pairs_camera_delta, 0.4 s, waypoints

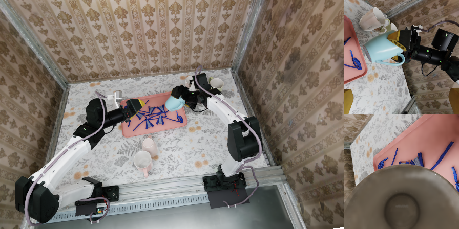R 36 -81 978, -62 1 79, 71 44 55, 81. L -144 -30 825, 78 -36 50, 42 -29 -86, 93. Camera 961, -2 -54 -84

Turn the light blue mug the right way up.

R: position x=+23 y=-10 z=-1 rotation rx=+6.4 ry=+5.0 rz=-7.3 grip=-41 | L: position x=+4 y=+45 z=+35 rotation rx=-8.6 ry=-8.1 rz=+10.4 grip=-1
